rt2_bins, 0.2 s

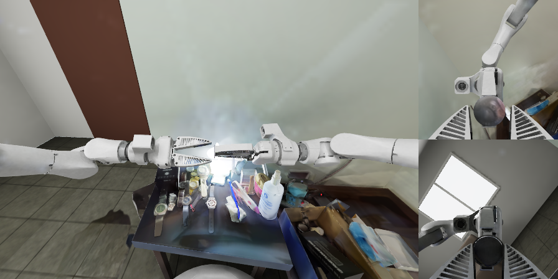R 438 -6 321, 0 100 0, 58 0 -82, 36. L 436 33 321, 0 -100 0, -82 0 -57, 50. Base. Camera 43 26 618, 84 0 -54, 0 -100 0

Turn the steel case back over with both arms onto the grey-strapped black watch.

0 128 128 129 128 128 128 185 129 119 132 127 126 127 145 128 128 128
